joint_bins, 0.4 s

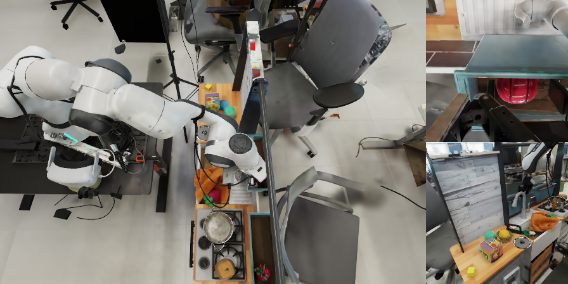R joints -18 65 8 -69 -8 150 -12, 799 -169 156, 28 -2 -96, -5 100 -3, 66. Camera 632 -429 1096, -2 40 -92, 100 5 0

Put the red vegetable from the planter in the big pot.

128 130 128 131 128 127 128 188
